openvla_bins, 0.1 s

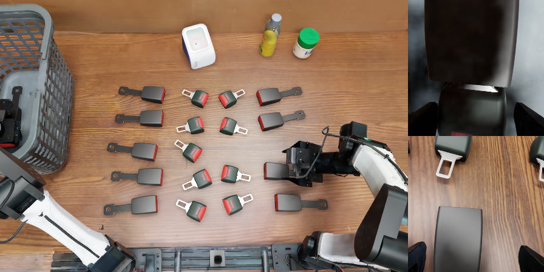R 238 83 849, -69 9 71, 7 -98 19, 72. L -588 4 885, -19 23 95, 98 -2 20, 60. Camera 888, 1 -35 -94

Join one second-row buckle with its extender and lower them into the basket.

128 128 128 128 128 128 188 128 124 121 131 126 129 156
